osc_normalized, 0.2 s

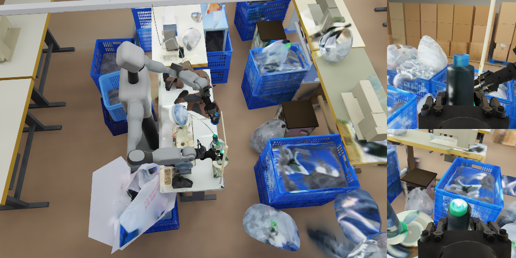R 592 -468 289, 81 17 -57, 29 -95 14, 43. L 557 -241 417, 33 -91 -26, -93 -36 8, 51. Camera 350 -1190 2148, 2 45 -89, 100 -7 -1

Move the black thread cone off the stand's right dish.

[-0.008, -0.002, 0.074, -0.001, 0.018, -0.001, 1.00, 0.000, 0.000, 0.000, 0.000, 0.000, 0.000, 0.77]
